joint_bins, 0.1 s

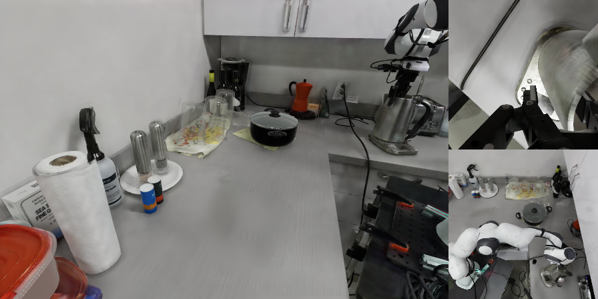R joints -40 41 -38 -85 32 117 117, 269 -657 212, 7 1 -100, -39 -92 -4, 41. Camera 238 655 501, 56 -68 -47, -77 -64 2

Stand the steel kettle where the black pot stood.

128 128 128 128 128 128 128 118
